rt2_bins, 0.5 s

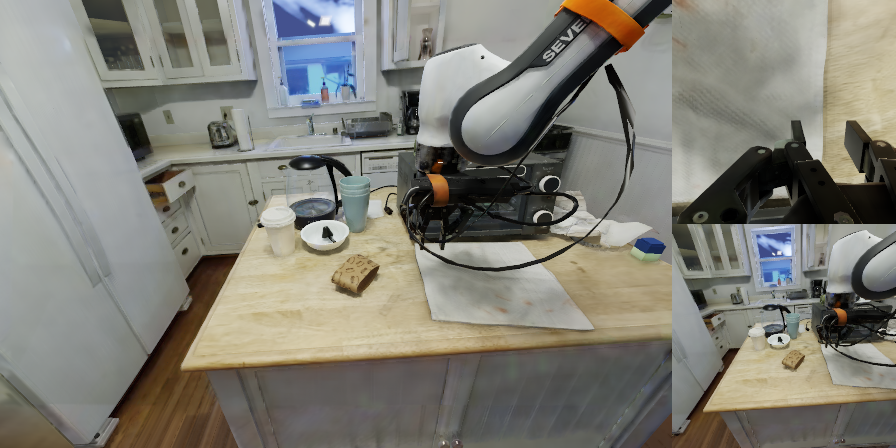R 558 26 95, 5 -8 -100, 73 69 -2, 36. Camera 293 475 404, 71 -54 -45, -63 -78 -6

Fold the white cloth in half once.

0 132 124 91 117 118 129 151
